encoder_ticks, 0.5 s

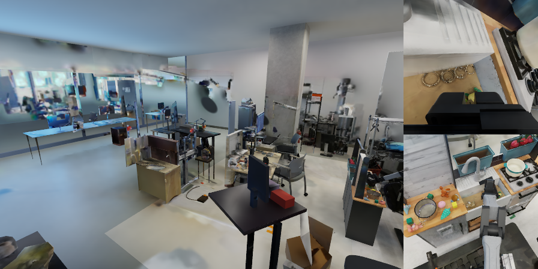R joints -28 190 147 -2 19 -29, 528 -360 97, 44 -60 -67, -27 -80 54, 0. Camera 1027 2990 1475, 56 -79 -25, -81 -58 0
1735,4211,3724,2026,2268,1721,0

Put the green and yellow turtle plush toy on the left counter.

1743,4205,3722,2014,2282,1728,0
